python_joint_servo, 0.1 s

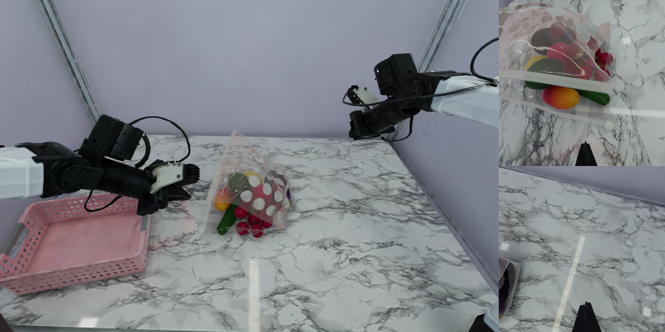R joints 13 106 95 -41 -2 -2, 480 -284 209, 60 18 -78, 27 -96 -1, 0. L joints -32 81 54 -20 24 49, 285 140 163, 32 -67 -67, -94 -11 -33, 0. Camera -89 2 574, 76 -1 -65, 0 -100 2
right.servo_j([0.232, 1.852, 1.664, -0.719, -0.041, -0.031])
right.gripper.move(0.000)
left.servo_j([-0.561, 1.413, 0.936, -0.347, 0.412, 0.864])
left.gripper.move(0.000)

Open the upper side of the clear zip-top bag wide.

right.servo_j([0.188, 1.941, 1.811, -0.858, -0.006, -0.001])
left.servo_j([-0.766, 1.295, 0.828, -0.325, 0.023, 0.697])
left.gripper.move(0.020)
